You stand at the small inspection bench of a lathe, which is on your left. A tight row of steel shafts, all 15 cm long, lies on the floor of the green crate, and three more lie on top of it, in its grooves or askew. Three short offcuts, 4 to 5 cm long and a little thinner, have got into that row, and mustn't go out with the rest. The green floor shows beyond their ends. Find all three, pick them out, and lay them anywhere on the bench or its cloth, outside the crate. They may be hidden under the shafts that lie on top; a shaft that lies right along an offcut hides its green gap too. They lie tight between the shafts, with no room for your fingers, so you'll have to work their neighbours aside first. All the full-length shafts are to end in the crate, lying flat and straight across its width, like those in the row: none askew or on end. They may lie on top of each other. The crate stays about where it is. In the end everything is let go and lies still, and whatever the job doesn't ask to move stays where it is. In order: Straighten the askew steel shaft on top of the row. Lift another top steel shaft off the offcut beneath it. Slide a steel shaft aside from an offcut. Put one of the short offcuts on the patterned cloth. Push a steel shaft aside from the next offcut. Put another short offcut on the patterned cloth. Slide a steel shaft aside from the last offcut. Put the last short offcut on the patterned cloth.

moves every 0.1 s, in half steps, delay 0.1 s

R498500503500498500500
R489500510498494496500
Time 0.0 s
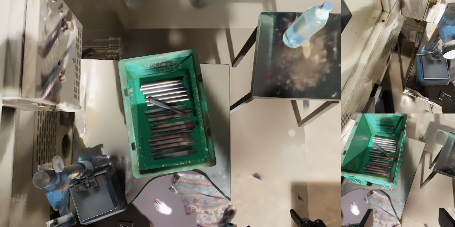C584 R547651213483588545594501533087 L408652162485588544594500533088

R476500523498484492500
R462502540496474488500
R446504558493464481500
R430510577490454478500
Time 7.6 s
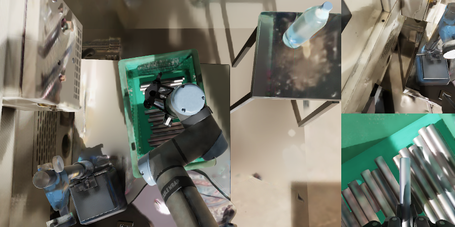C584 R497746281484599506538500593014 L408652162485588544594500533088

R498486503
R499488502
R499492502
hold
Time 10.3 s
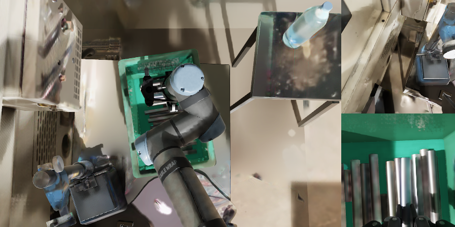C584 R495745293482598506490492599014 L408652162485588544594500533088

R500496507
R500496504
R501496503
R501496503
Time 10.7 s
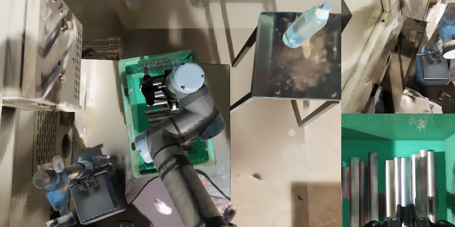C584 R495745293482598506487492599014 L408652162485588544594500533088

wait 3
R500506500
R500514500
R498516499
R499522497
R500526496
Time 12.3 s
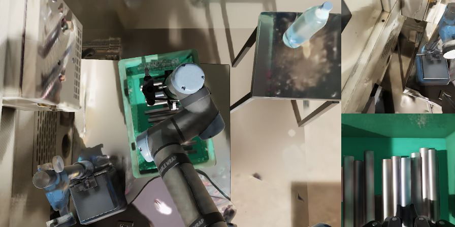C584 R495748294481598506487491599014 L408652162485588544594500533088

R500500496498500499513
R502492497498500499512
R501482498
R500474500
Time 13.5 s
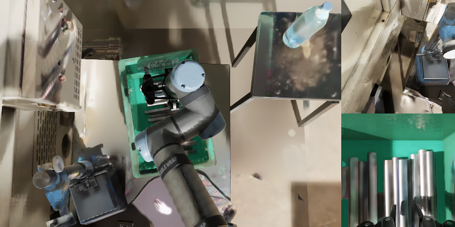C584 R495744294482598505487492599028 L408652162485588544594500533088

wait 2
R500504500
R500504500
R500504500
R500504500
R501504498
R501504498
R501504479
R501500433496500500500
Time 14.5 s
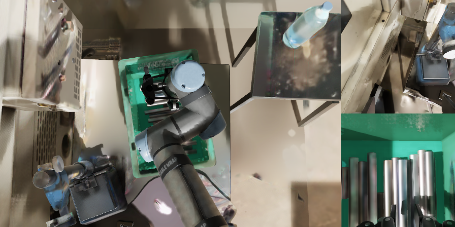C584 R495744294482598506487492599028 L408652162485588544594500533088

R505498369491498499500
R513494314487498499500
R520496287485498498500
R524498308488498497500
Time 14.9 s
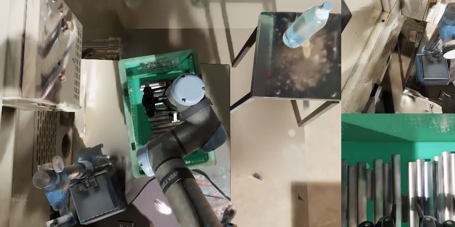C584 R496745281482598502486495599028 L408652162485588544594500533088

R519498362491498499500
R513498414
R507496455
R504496479
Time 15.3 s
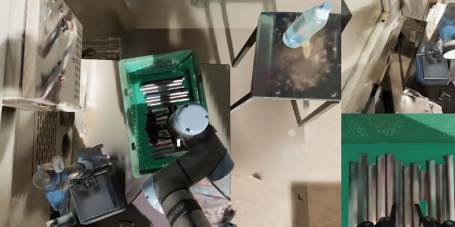C584 R498745262483599497485500599028 L408652162485588544594500533088

R501494491
R499494497
R499496502
R498498503
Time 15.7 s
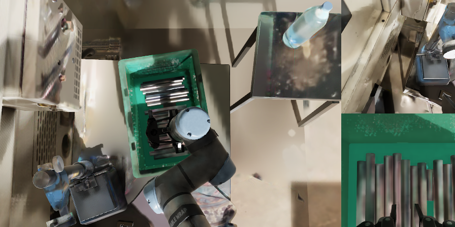C584 R498745260483598497485500599028 L408652162485588544594500533088

R500500504
R500500504
R500500504
hold
hold
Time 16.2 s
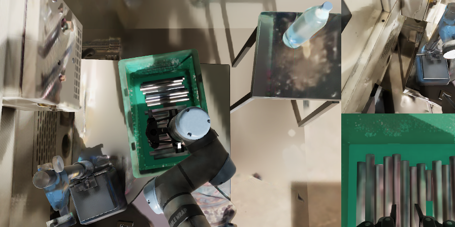C584 R498744260483598497485500599028 L408652162485588544594500533088

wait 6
R501508498
R501516498
R501516498
R500520500
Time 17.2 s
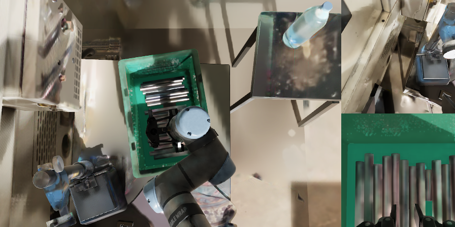C584 R498745260483598497485500599028 L408652162485588544594500533088

R500522500
R500520500
R500518500
R500516500
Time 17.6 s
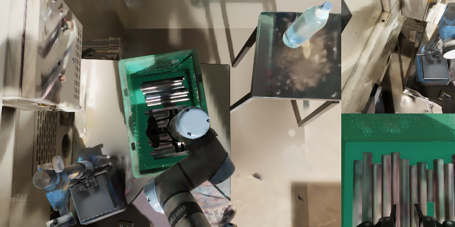C584 R498747260483598497485500599028 L408652162485588544594500533088

R500512500500498500472
R500508500500498500472
R500506500500498500472
hold
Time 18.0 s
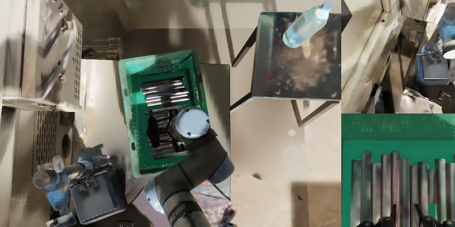C584 R498749260483598497485500599022 L408652162485588544594500533088

R500500500500500500483
R501498498500500500486
R501486498500500500485
R501476498500500500485
R501466498
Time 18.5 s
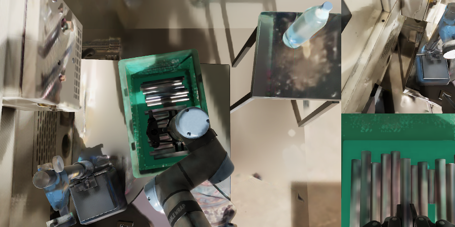C584 R498749260483598497484500599014 L408652162485588544594500533088

R500456500
R496462502
R496470502
R496480502
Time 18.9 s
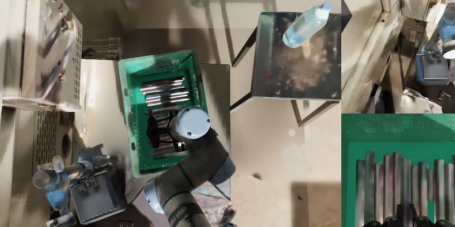C584 R499746260483598497484501599014 L408652162485588544594500533088

R498486503
R499490502
R499492502
R499496502
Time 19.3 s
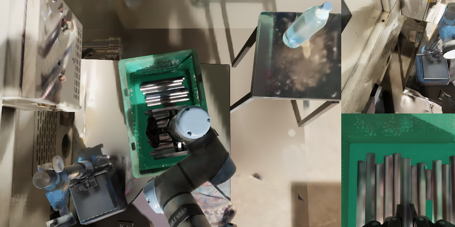C584 R498744260483598497484500599014 L408652162485588544594500533088

hold
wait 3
R503504480489498498490
R507506446471496494490
R510506426462496493490
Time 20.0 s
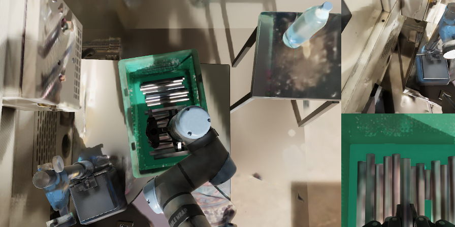C584 R498743260483598496484501599014 L408652162485588544594500533088

R509506435465496495490
R508504453474498496490
R505502473485498498490
R504502486491500499490
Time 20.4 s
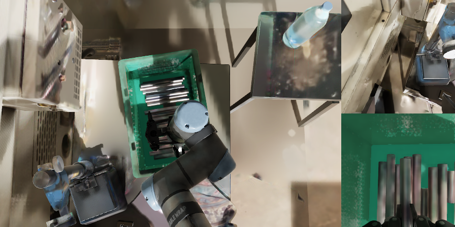C584 R499744253485598484483514598014 L408652162485588544594500533088

R502504492
R502504497
R501504498
hold
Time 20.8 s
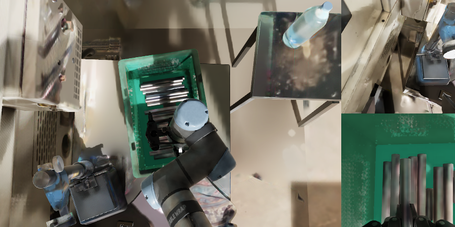C584 R500744251485597480483517597014 L408652162485588544594500533088

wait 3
R500508500
R500516500
R500524500
R501530498
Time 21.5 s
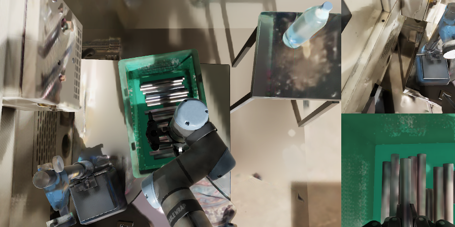C584 R499745251485597480483518597014 L408652162485588544594500533088

R501528498
R501524498
R501516498
R501510498
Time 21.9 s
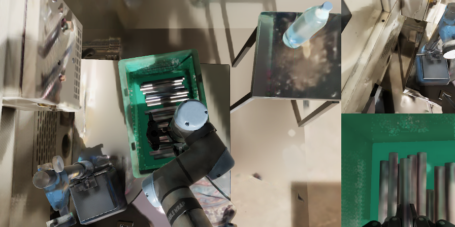C584 R499748251485597480483517597014 L408652162485588544594500533088

R501506498501500498514
R501504498501500498508
R501500498501500498508
R501496498500498500508
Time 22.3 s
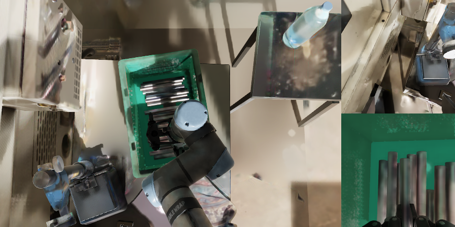C584 R499749251486597480483517597015 L408652162485588544594500533088

R501488498500498500507
R501478498
R500470500
R499464502
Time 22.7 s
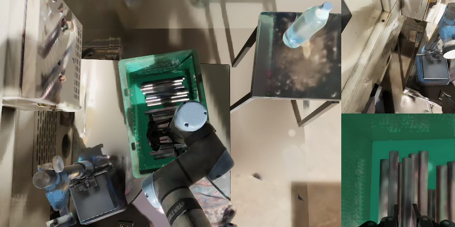C584 R500748251486597480482517597022 L408652162485588544594500533088

R498458503500500500540
R499456506500500500540
R498454511500500500540
R499452513500500500540
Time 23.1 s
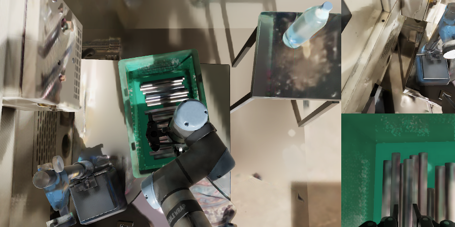C584 R500744251486597480482518597028 L408652162485588544594500533088

R500462512502500501534
R499472509502500501519
R499480506502500501505
R500486504502500501505
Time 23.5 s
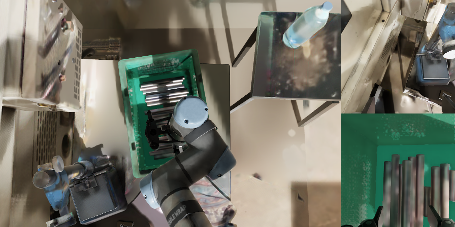C584 R500740252486597480482518597064 L408652162485588544594500533088

R500490504
R500492504
R501494503
R499496502
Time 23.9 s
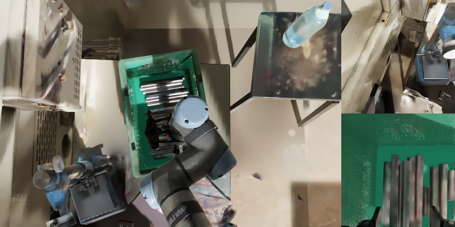C584 R500739252486597480482517597068 L408652162485588544594500533088

hold
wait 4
R500502500498502499500
R499504502499506497500
R499506506502512497500
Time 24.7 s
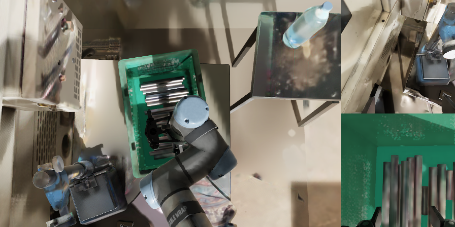C584 R500739253486597481483517597068 L408652162485588544594500533088

R496512510503520495500
R496516514507528493500
R497522517508536491500
R495524520510544487500
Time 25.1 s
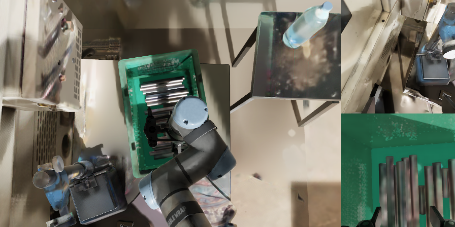C584 R499739254486597482488516598068 L408652162485588544594500533088

R494526525512552488500
R492526528513560487500
R491528530515566488500
R490528531516570489500
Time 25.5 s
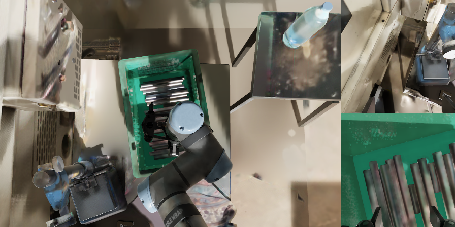C584 R498742257488599490511511599068 L408652162485588544594500533088

R489526533519576493500
R488524535520578494500
R488522535521582496500
R488520535522582499500
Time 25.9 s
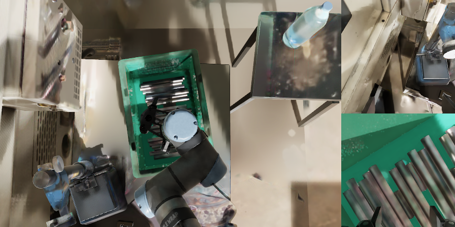C584 R497744261491600500538504593068 L408652162485588544594500533088

R488518535522584502500
R489516533522582506500
R489512533523582509500
R489510529522578511500
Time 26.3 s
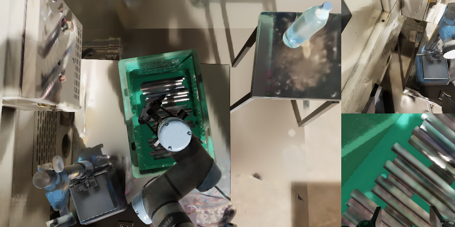C584 R495746266493599513570495571068 L408652162485588544594500533088

R490508527522576514500
R492506525519572514500
R491504523519566514500
R493502519517560515500
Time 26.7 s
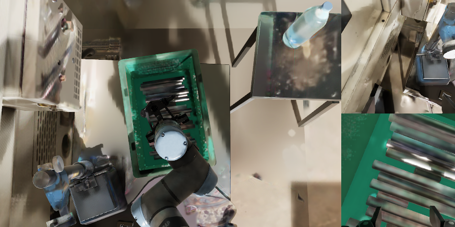C584 R494747269494597525589494545068 L408652162485588544594500533088

R494502517515552514500
R494502513513544513500
R496502510510534511500
R499502506507524507500
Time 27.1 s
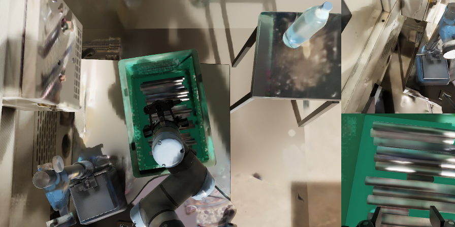C584 R493746272495594532597498523068 L408652162485588544594500533088

R501502503504516505500
R502504501503510502500
R501504498
R501504498
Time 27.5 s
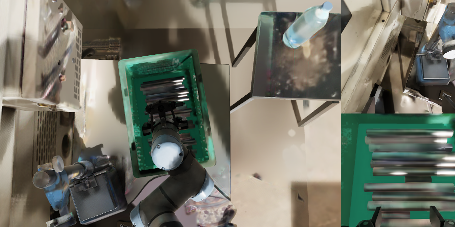C584 R493746272495593535599500515068 L408652162485588544594500533088

R501504498
R501504498
hold
hold
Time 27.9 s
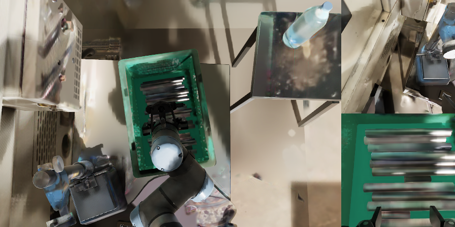C584 R493747272495593536599500514068 L408652162485588544594500533088

hold
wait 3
R496510500499498502510
R491520499499498502509
R488530497499500502510
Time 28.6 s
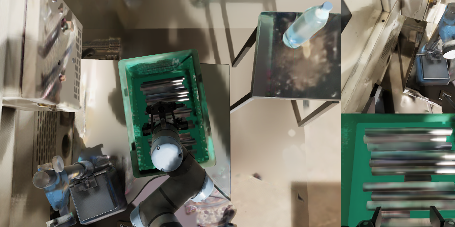C584 R493747272495593536599500514068 L408652162485588544594500533088

R484536495500500500510
R486532496
R490528496
R495518497
